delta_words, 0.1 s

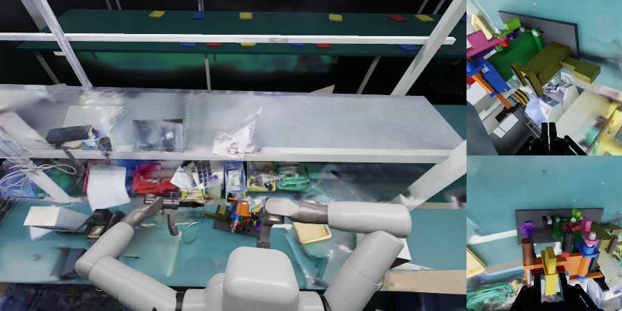R 119 937 396, -9 96 28, -98 -14 16, 23. L -152 1037 518, 80 54 25, -60 71 38, 1. Camera 1192, 1 77 63, 100 -1 0

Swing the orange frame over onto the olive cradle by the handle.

R right 31 down 4 near 5 tipnear 3 tipleft 14 open 7 L left 15 down 66 away 14 tipnear 2 ccw 2 tipleft 1 close 1
